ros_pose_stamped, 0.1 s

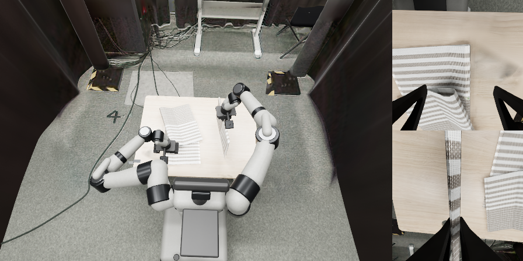R 463 -131 254, -1 0 -100, -15 99 0, 11. L 303 183 131, -2 0 -100, 0 100 0, 89. Camera -177 27 1299, 47 0 -88, 3 -100 2
right_pose: {position: {x: 0.4626, y: -0.1310, z: 0.2543}, orientation: {x: 0.077, y: -0.997, z: 0.000, w: 0.004}}
right_gripper: {position: 0.0106}
left_pose: {position: {x: 0.3025, y: 0.1829, z: 0.1307}, orientation: {x: 0.001, y: -1.000, z: 0.002, w: 0.009}}
left_gripper: {position: 0.0894}

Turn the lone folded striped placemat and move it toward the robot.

right_pose: {position: {x: 0.4493, y: -0.1391, z: 0.2569}, orientation: {x: 0.033, y: -0.999, z: 0.003, w: -0.001}}
right_gripper: {position: 0.0000}
left_pose: {position: {x: 0.3038, y: 0.1837, z: 0.1293}, orientation: {x: 0.001, y: -1.000, z: 0.004, w: 0.009}}
